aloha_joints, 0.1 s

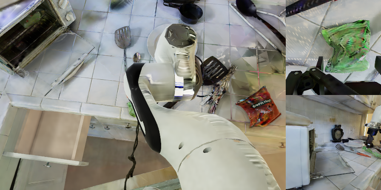R joints 38 -20 -63 -141 -21 139 -15, 455 -199 45, 17 0 -99, -11 99 -2, 87. Camera 150 -62 755, 33 -8 -94, -23 -97 0
[0.655, -0.357, -1.093, -2.459, -0.374, 2.428, -0.255, 1.00]

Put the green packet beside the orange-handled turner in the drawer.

[0.730, -0.284, -1.184, -2.504, -0.315, 2.542, -0.271, 1.00]
